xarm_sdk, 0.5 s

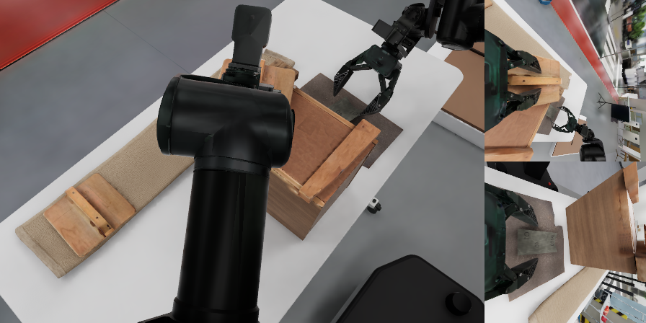R 462 -235 32, 11 72 -68, 99 -17 -2, 83. L 546 25 248, 41 -61 -67, -85 -53 -4, 43. Camera 234 389 780, 36 -38 -85, -73 -68 0
right.set_servo_cartesian([462.0, -235.0, 32.3, -178.2, -46.8, 79.1])
right.set_gripper_position(742)
left.set_servo_cartesian([546.1, 25.4, 248.1, -177.0, -47.5, -60.3])
left.set_gripper_position(380)

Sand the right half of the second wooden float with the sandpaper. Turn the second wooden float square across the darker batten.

right.set_servo_cartesian([462.2, -232.4, 18.9, -178.2, -46.7, 79.3])
right.set_gripper_position(744)
left.set_servo_cartesian([547.1, 24.5, 251.0, -176.9, -47.8, -60.4])
left.set_gripper_position(387)
